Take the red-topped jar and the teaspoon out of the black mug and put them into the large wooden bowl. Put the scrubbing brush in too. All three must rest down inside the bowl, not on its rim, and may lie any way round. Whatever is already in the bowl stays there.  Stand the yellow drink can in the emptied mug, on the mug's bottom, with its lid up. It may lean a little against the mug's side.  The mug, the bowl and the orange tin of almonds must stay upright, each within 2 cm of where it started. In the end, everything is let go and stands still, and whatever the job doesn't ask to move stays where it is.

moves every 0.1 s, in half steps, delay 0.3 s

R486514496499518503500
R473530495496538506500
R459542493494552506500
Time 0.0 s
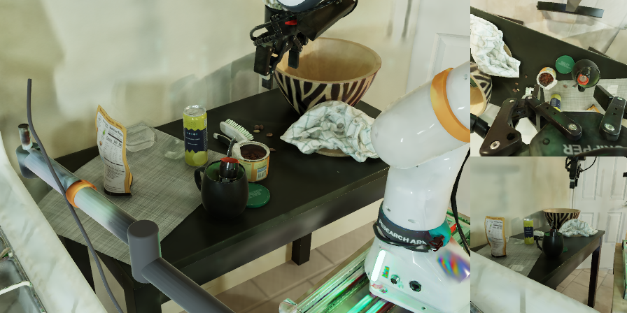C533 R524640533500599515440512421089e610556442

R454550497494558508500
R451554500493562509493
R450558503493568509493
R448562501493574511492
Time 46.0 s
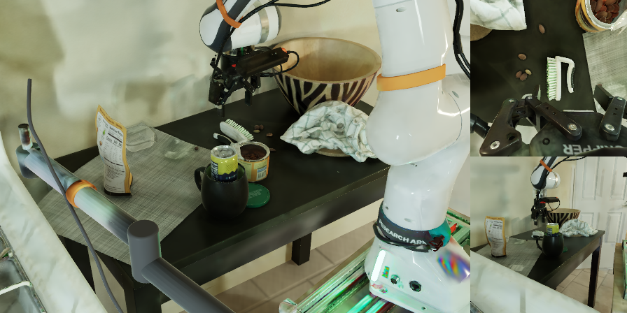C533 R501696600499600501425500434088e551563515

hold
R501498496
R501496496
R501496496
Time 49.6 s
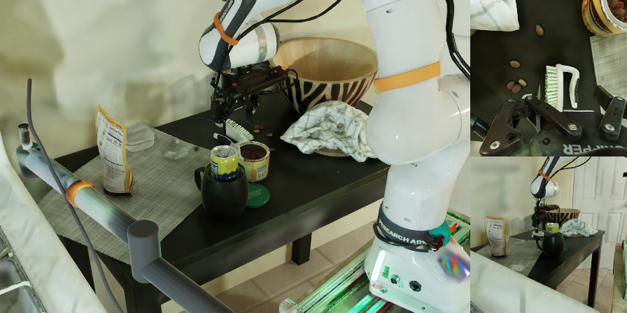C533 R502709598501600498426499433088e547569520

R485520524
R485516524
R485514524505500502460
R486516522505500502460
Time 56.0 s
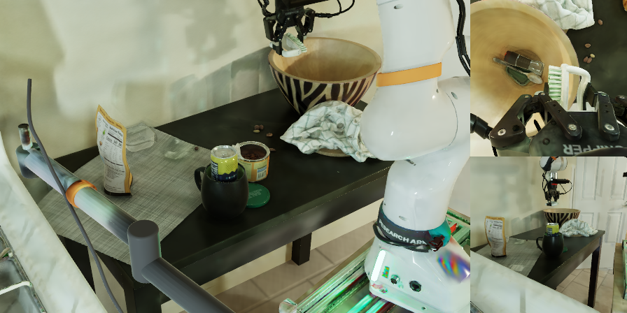C533 R541668636506600498409505458061e561568526

R573620581490528497490
R557610571490526497490
R531584553493518498490
R513560538494512500490
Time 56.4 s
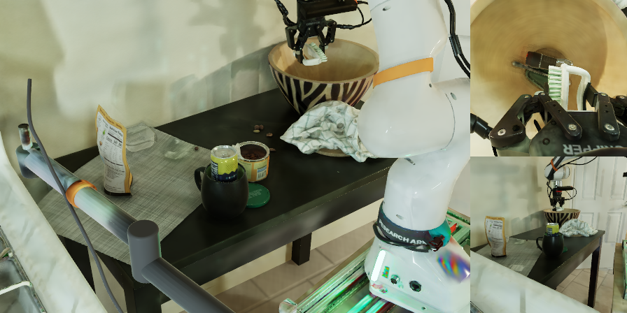C533 R556682647507600495405505469061e563579536

R499546522494508502490
R493540511494506502490
R491540503494504502490
R491542499494504502490
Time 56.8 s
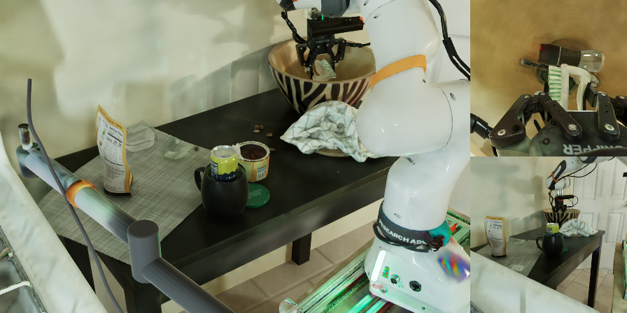C533 R563698656509599493403507477061e565594546

R490530497497504503490
R491518499497504503490
R492504501499504504516
R491498503499504504516
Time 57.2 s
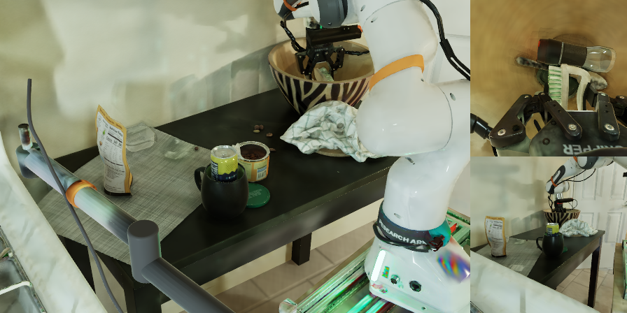C533 R563703656510599491403507477061e564599547

R491498503499504504516
R492498501499504504510
R493500498
R495502498
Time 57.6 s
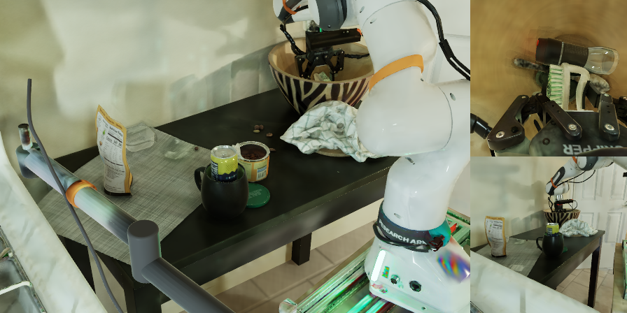C533 R563705656509599491403507477075e564600548

R497502497
R497502497
R498500494
R498498494
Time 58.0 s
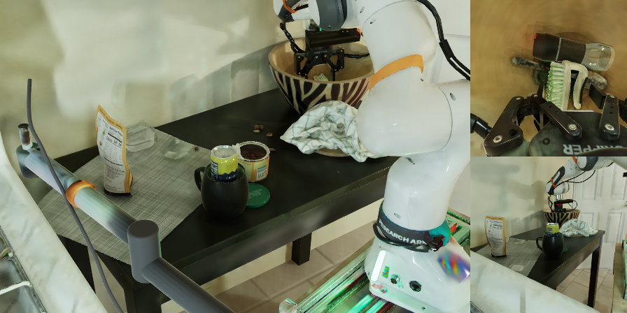C533 R562705656508599491403506478077e564600548

R499498496
R499478498
R498460501
R497428503
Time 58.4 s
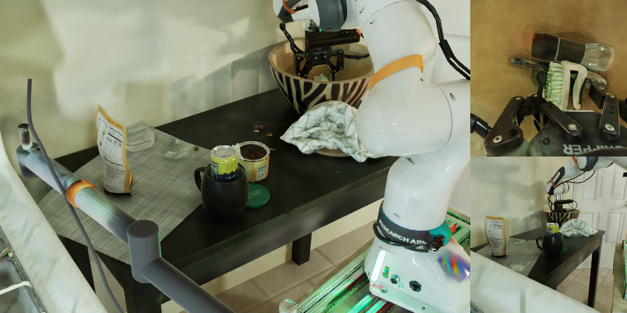C533 R562705656508599491403506478077e565601548

R495400504
R498380501
R501370497
R504390494
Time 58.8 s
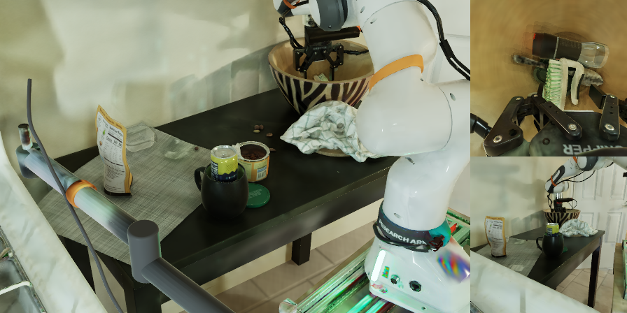C533 R561700657507599491402505478077e565600548

R508414493
R512452492
R512480492500500494500
R513494493500500494500
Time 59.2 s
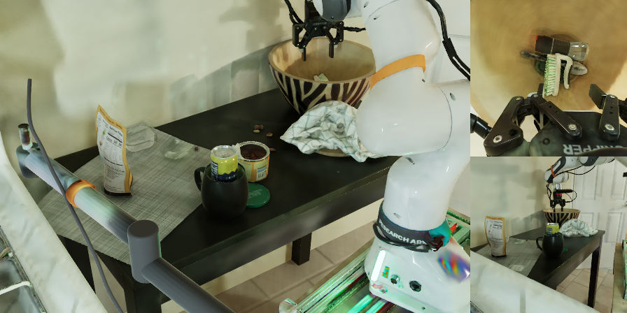C533 R560683658505599491402503479077e566595546

R513498493500500494500
R513498493500500494500
R513498493500500494500
R508498493
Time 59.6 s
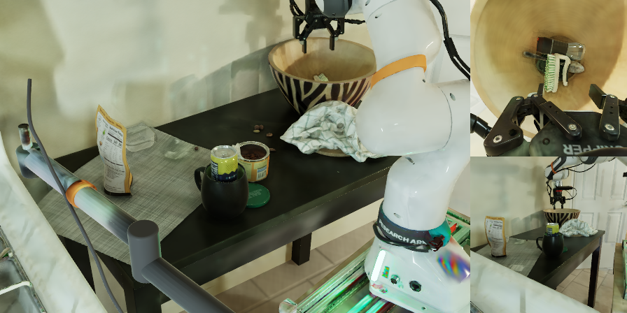C533 R560679658505599491402503479077e566593546

R506498492
R502498493
R500498494
R500496494
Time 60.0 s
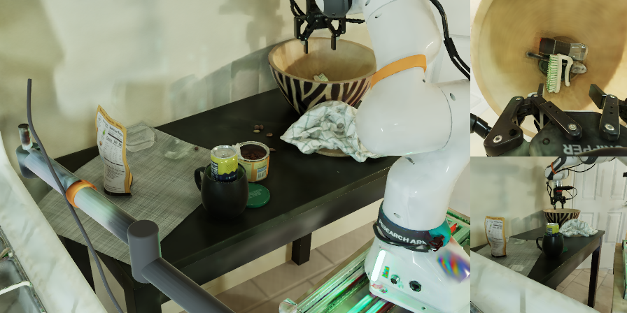C533 R561679658507599491402505479077e566593545

R501496496
hold
hold
R499502504
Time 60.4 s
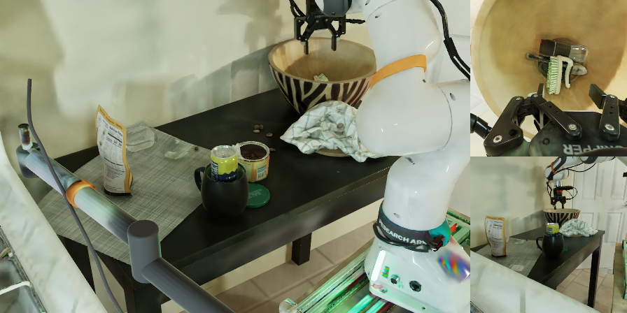C533 R561679657508599490402505479077e566592545

R500504506
R498504507
R498504507
R498502507
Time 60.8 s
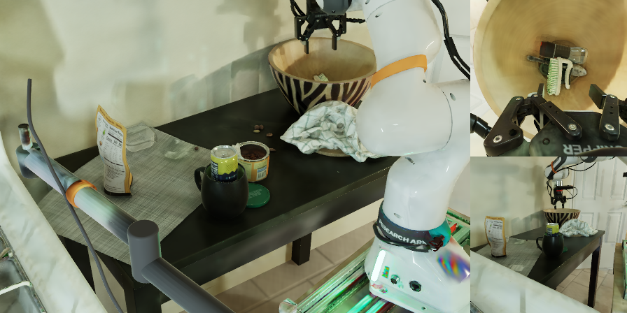C533 R561678656508599490402506479077e566591545

R499502504
R499502504
R499502503
R499502503
hold
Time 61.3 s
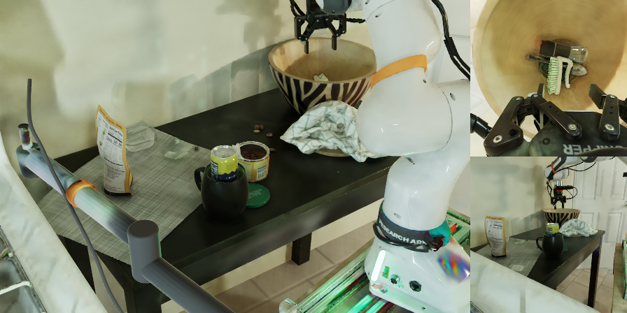C533 R561678657508599491402506479077e566591545

hold
hold
hold
hold
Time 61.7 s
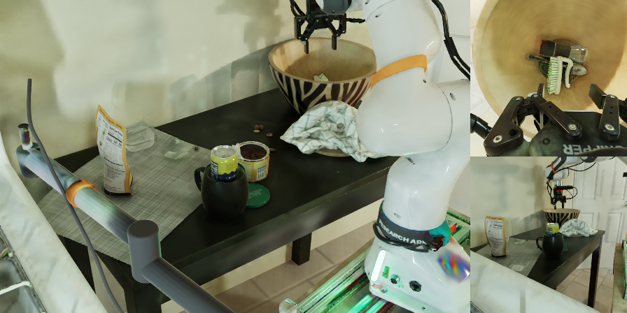C533 R561678657508599491402506479077e566591545

hold
hold
hold
hold
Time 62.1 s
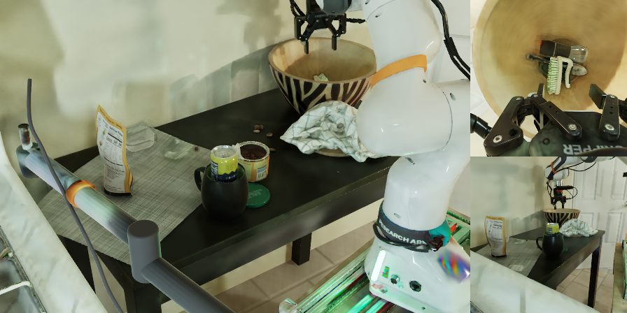C533 R561678657508599491402506479077e566591545

hold
hold
hold
hold
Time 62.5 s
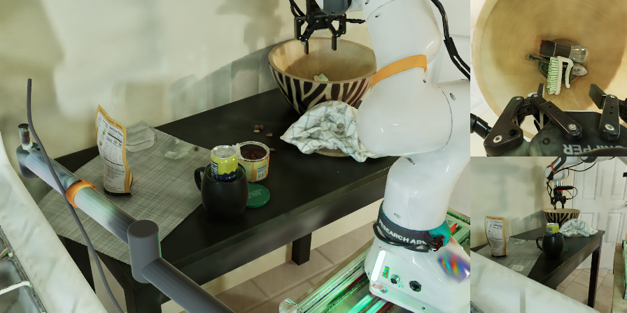C533 R561679657508599491402506479077e566591545

done
